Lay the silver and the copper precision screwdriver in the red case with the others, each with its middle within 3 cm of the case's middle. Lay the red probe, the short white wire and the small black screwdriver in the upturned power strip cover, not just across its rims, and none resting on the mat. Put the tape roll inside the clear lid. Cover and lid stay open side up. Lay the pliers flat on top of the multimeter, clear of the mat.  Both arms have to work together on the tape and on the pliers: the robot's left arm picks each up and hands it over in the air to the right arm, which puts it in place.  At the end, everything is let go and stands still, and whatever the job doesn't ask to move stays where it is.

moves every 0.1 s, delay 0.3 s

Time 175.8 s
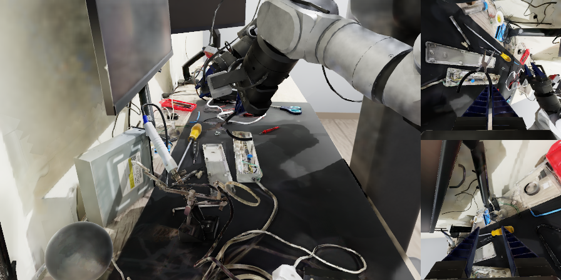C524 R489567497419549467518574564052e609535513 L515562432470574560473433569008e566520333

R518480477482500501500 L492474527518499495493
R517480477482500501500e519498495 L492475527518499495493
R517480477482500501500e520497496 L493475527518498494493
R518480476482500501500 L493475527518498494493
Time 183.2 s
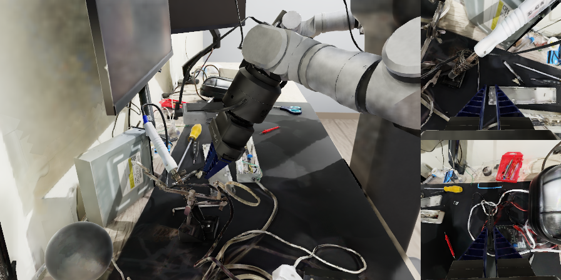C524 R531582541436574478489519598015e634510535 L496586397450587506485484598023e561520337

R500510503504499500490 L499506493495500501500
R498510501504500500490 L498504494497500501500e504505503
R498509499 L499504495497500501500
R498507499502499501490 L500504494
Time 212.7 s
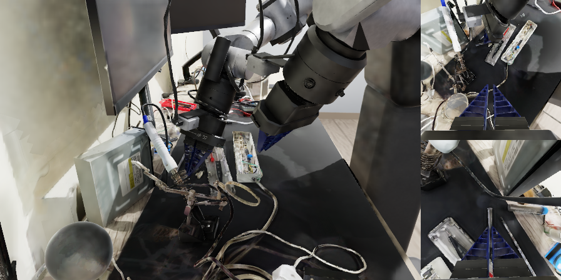C524 R485597420464586465420491559007e548512490 L523563382467582547582500557013e576463309

R508495531499509500494
R506496532499510501494
R506498535499511501494
R505499519499506500494
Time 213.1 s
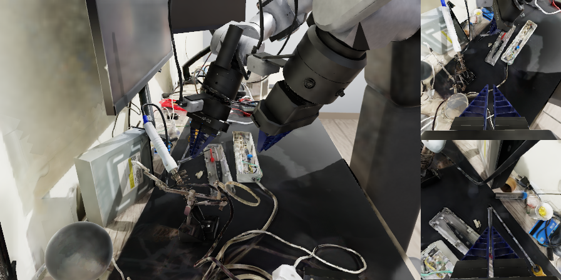C524 R487592431458585469428490569007e550511503 L523563382467582547582500557013e576463309

R504499520499506500494
R504498529498510501494
R505500538499511501494e520506523
R505499520500506500494
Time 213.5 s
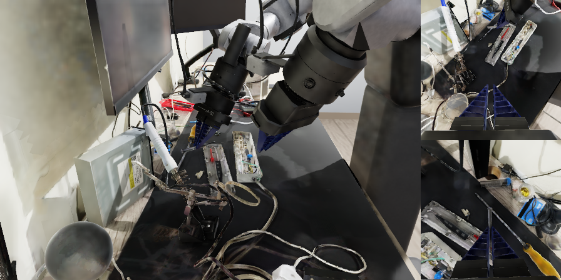C524 R489591442454585473436490577007e554512511 L523563382467582547582500557013e576463309

R504499520499507500494
R504497528498510501494
R505499537499511501494
R504499520500506501494
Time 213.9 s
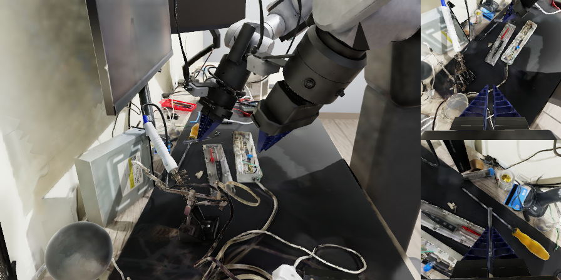C524 R490591454450584478447491584007e560513519 L523563382467582547582500557013e576463309

R504499521500507500494
R504498529498510501494
R504499538499511501494
R504500520499506500494
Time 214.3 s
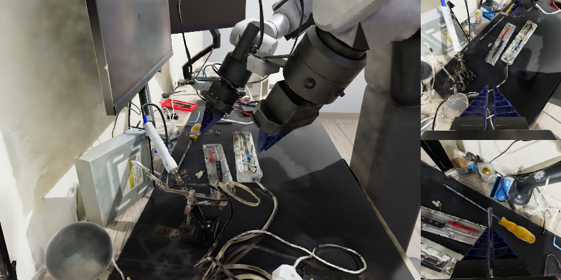C524 R492590465446583483458491590007e566513525 L523563382467582547582500557013e576463309

R503498520499506501494e513502508
R504497529499510501494e518501511
R505499537499512501494
R503499521499506501494
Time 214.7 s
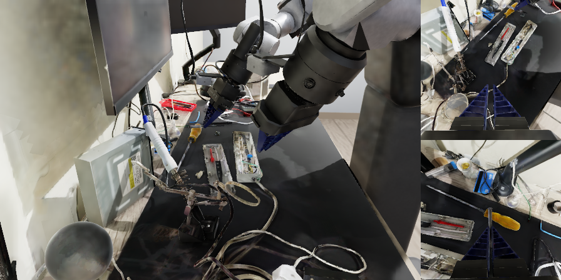C524 R494589477444582489471493596007e572512531 L523563382467582547582500557013e576463309

R504499521499506500494
R504498528499510501494
R505499536499512501494
R504499521499506500494
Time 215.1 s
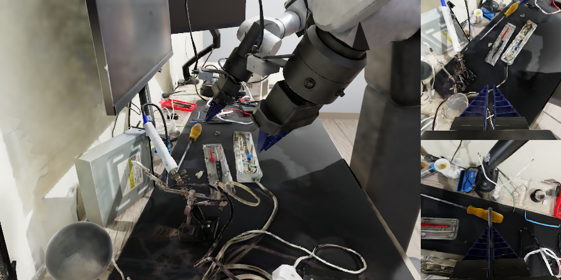C524 R495589489442581495484494599007e578511535 L523563382467582547582500557013e576463309

R502498521499506501494
R502498528499509501494
R503499537500511501494
R501499522499507501494
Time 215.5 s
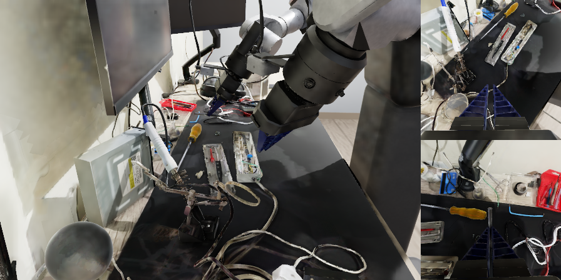C524 R497588500441581502496495600007e582509539 L523563382467582547582500557013e576463309

R498499523499506500494
R494498530499509500494
R493497538500511501494e506499502
R496499522499506501494e506502501
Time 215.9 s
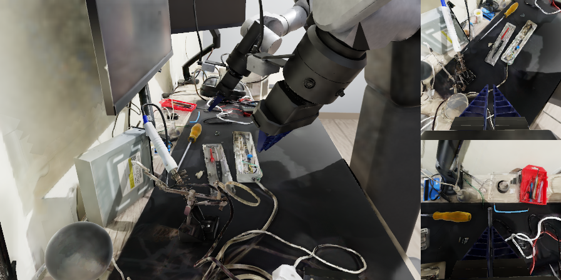C524 R497587512440580508509497600007e587507542 L523563382467582547582500557013e576463309

R493499520499505500494
R487498526499506500494
R482495533500508501494
R489497521500505501494
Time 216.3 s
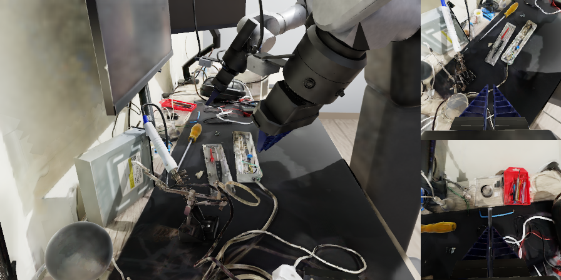C524 R495587523441580514520498598007e588506543 L523563382467582547582500557013e576463309

R486497518500503501494
R480498523499504500494
R475496528499506501494
R484497516500504501494
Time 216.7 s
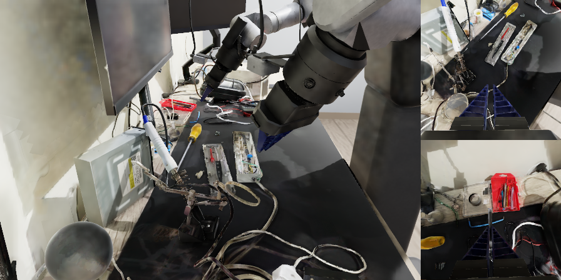C524 R490586532442579518527499596007e586505543 L523563382467582547582500557013e576463309

R484497515500503501494
R477498519499503500494
R473496525500504500494
R483497515500503501494
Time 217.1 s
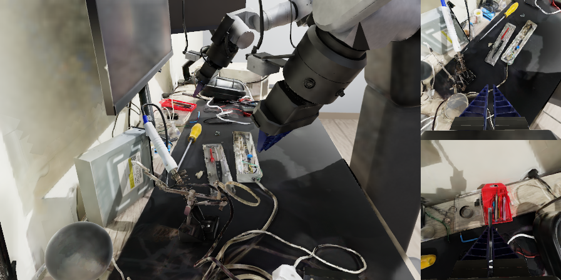C524 R483584542442579520533499594007e581504542 L523563382467582547582500557013e576463309

R486503514499503501494
R483508515
R482506516500503500494
R486505513500503500494
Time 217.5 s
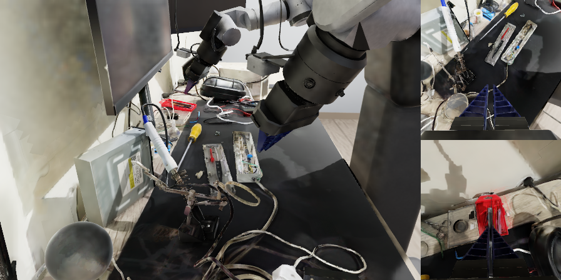C524 R474584550443579522536500593007e573504538 L523563382467582547582500557013e576463309

R491504508
R496507504
R498509500
R498509499
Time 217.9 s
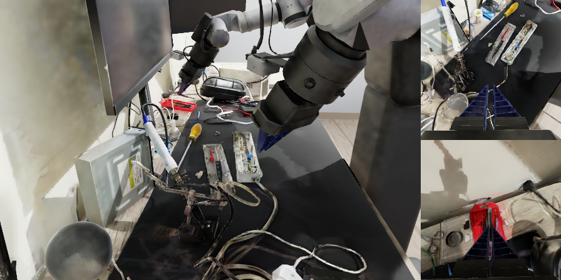C524 R468586555443579523539501592007e567504533 L523563382467582547582500557013e576463309

R498508500
R498507500
R498507500
R498506499
